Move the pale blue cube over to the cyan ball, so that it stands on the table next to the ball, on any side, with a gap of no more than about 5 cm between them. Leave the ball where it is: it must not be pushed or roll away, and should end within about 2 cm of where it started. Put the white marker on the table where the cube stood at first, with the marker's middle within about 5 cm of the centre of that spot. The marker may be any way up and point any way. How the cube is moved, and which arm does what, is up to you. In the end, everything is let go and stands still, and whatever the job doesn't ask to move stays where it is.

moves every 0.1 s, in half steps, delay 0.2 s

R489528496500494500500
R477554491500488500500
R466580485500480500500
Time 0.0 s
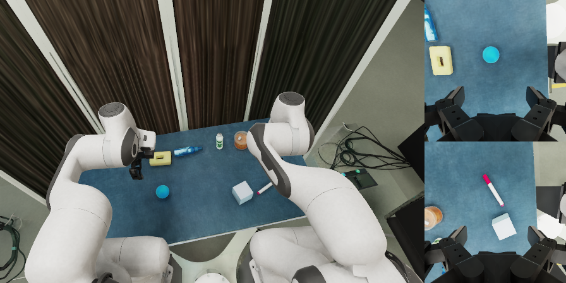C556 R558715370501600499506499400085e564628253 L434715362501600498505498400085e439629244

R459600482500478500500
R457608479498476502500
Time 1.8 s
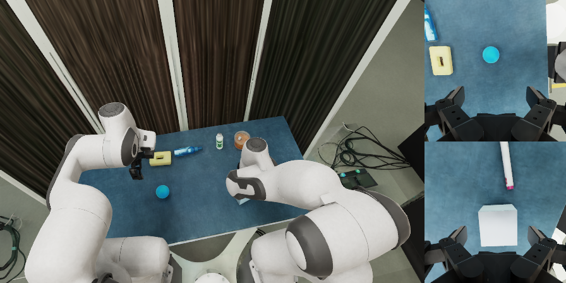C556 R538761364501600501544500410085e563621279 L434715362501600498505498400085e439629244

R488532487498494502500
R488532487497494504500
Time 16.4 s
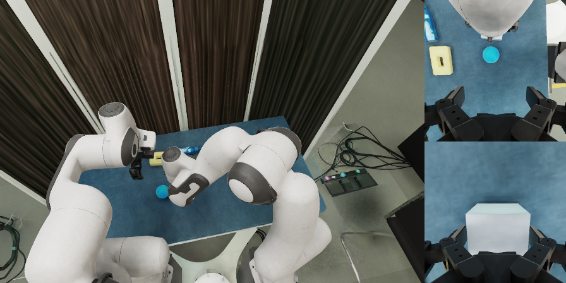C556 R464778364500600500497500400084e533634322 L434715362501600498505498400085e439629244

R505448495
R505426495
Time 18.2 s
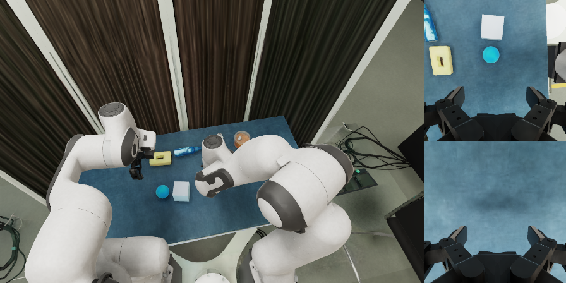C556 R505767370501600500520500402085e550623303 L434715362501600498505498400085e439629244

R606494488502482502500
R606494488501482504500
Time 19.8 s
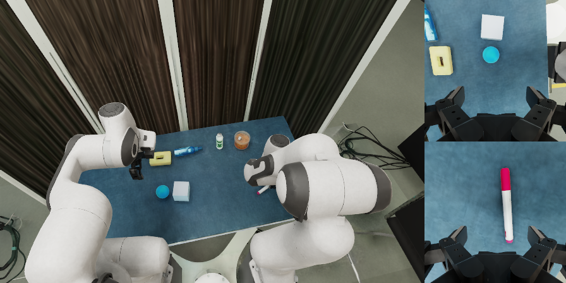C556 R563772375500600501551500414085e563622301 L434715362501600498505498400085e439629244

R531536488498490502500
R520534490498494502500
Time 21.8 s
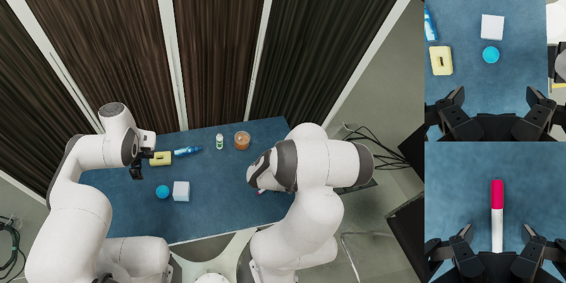C556 R569785374500600500558500418060e562626318 L434715362501600498505498400085e439629244

R500500498500500500460
R500500498500500500472
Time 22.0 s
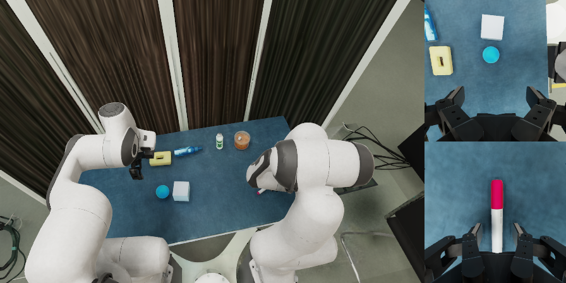C556 R569785374500600500558500418036e562626318 L434715362501600498505498400085e439629244

R500500498500500500485
R500500498500500500485
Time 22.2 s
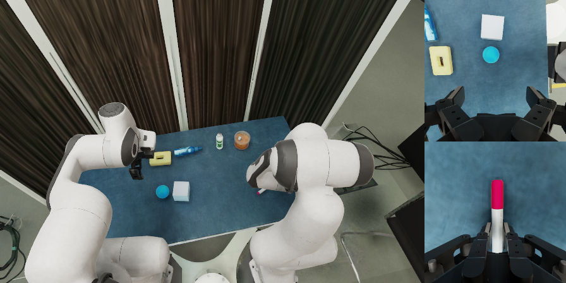C556 R569785374500600500558500418015e562626318 L434715362501600498505498400085e439629244

R500500498500500500485
hold
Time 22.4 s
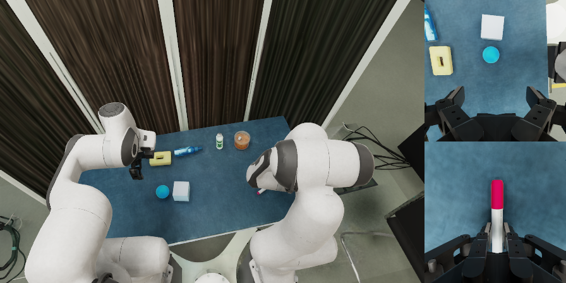C556 R569785374500600500558500418015e562626318 L434715362501600498505498400085e439629244

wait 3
R500456498
R500412498
R500412500
R496422501
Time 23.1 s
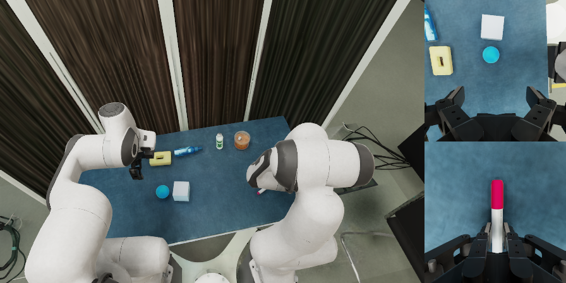C556 R570784373500600500558500419015e563626316 L434715362501600498505498400085e439629244

R492448498
R492474490
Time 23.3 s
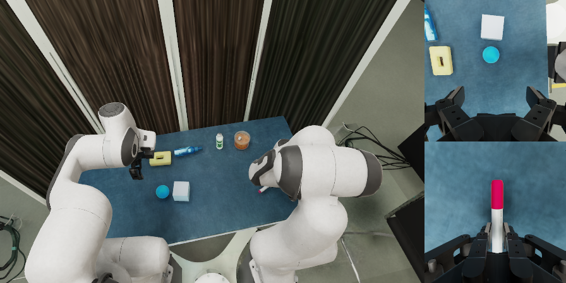C556 R570778374500600499558500419015e563624310 L434715362501600498505498400085e439629244

R493490484
R493494484
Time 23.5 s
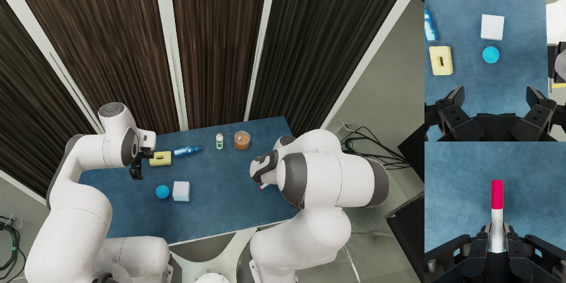C556 R570775375499600501558501419015e564623306 L434715362501600498505498400085e439629244

R494492489
R495490495
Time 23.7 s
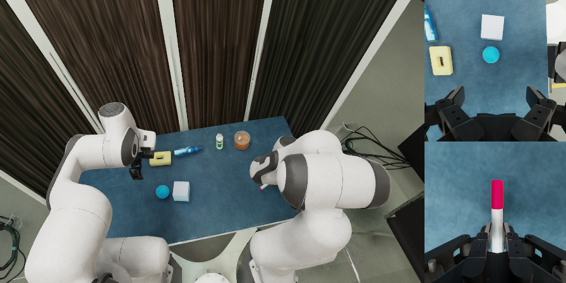C556 R570775375499600500558501419015e564622305 L434715362501600498505498400085e439629244

R498490498
R500492500
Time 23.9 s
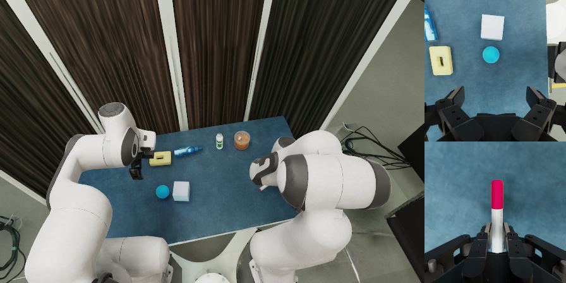C556 R569775374500600500558500418015e564622304 L434715362501600498505498400085e439629244

R502496500
hold
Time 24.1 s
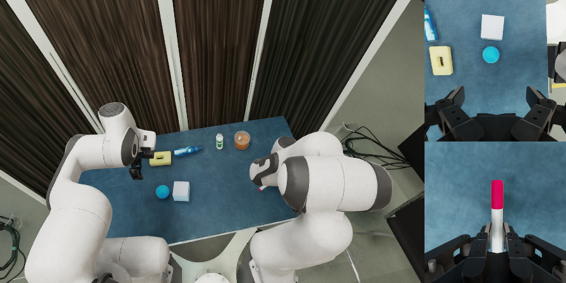C556 R569774373500600500558500418015e564622303 L434715362501600498505498400085e439629244

hold
hold
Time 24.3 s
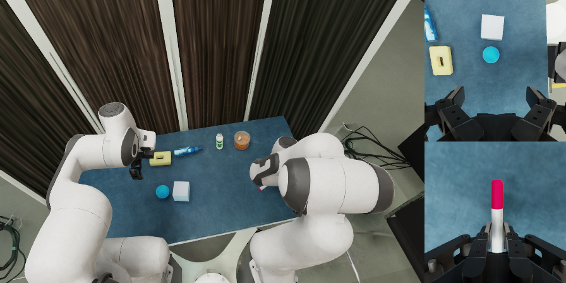C556 R569773373500600500558500418015e564622302 L434715362501600498505498400085e439629244

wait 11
R473500491
R444496483
R420494474
R403492467
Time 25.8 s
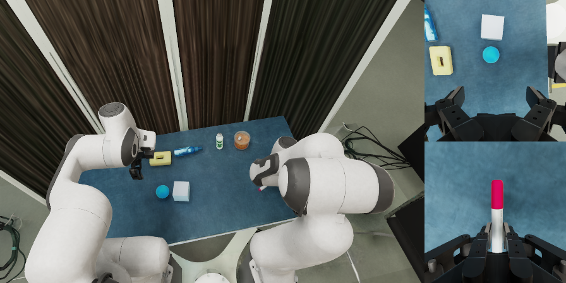C556 R568774373500600500558500418015e564622302 L434715362501600498505498400085e439629244

R397488463
R399484464
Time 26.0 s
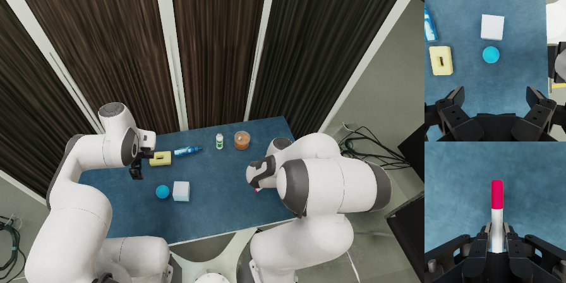C556 R563774371500600499558499418015e563622302 L434715362501600498505498400085e439629244

R403486465
R407492465506502503490
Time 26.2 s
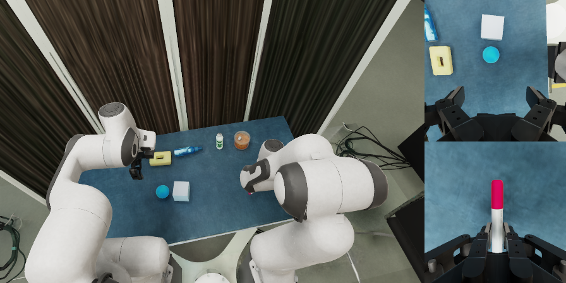C556 R555775369501600498558498419015e561622301 L434715362501600498505498400085e439629244

R434492473506504503490
R445506477506504503490
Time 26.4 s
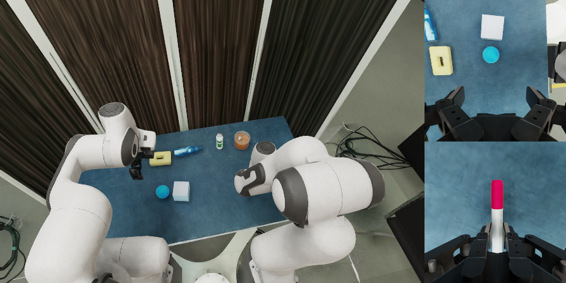C556 R548775366501600498559498419015e560622300 L434715362501600498505498400085e439629244

R454514483505504505490
R456520485503504505490
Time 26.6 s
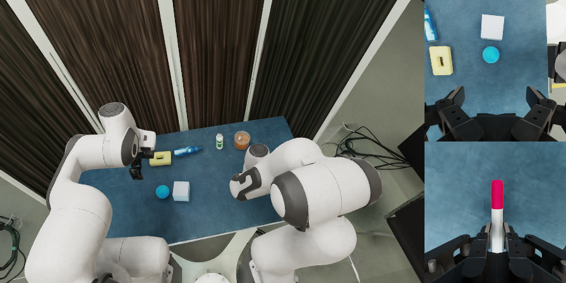C556 R543775364502600498559498419015e559622300 L434715362501600498505498400085e439629244

R462522486501504504490
R469528492501506504490
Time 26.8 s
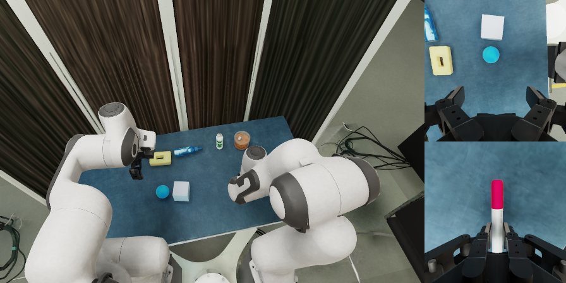C556 R540776363501600499559499419015e558622300 L434715362501600498505498400085e439629244

R476530495501506504490
R482528498502506502490
